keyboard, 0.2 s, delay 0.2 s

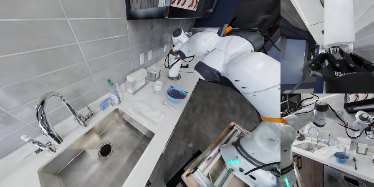R 433 255 1018, 47 52 71, -83 1 55, 42. Camera 596, -2 65 76, 100 3 0

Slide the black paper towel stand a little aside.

-
